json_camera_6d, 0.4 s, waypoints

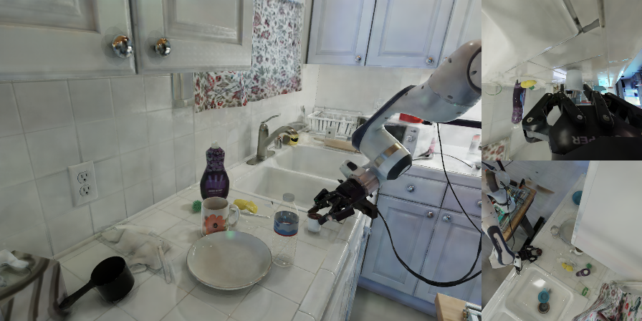R 237 175 886, -83 54 -14, 36 33 -87, 50. Camera 509, 3 -94 -34
{"arm": {"position": [0.237, 0.175, 0.886], "rotation": [0.426, 0.776, 0.464, 0.361, 0.325, -0.874], "gripper": 0.050}}

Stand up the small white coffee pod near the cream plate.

{"arm": {"position": [0.237, 0.172, 0.886], "rotation": [0.428, 0.773, 0.468, 0.361, 0.329, -0.873], "gripper": 0.073}}
